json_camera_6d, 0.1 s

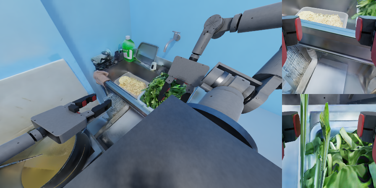R 187 66 601, -29 84 46, -76 -50 43, 106. L -255 38 581, 39 -35 85, 90 34 -27, 106. Base. Head -42 50. Camera 856, 0 -65 -76
{"right": {"position": [0.187, 0.066, 0.601], "rotation": [-0.584, 0.219, -0.781, -0.756, -0.496, 0.426], "gripper": 0.106}, "left": {"position": [-0.255, 0.038, 0.581], "rotation": [0.190, -0.873, -0.450, 0.902, 0.336, -0.270], "gripper": 0.106}, "base": [0.000, 0.000, 0.000], "head": [-0.732, 0.872]}

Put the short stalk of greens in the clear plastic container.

{"right": {"position": [0.192, 0.075, 0.605], "rotation": [-0.583, 0.213, -0.784, -0.757, -0.494, 0.428], "gripper": 0.106}, "left": {"position": [-0.255, 0.038, 0.581], "rotation": [0.192, -0.872, -0.450, 0.902, 0.337, -0.270], "gripper": 0.106}, "base": [0.000, 0.000, 0.000], "head": [-0.730, 0.874]}
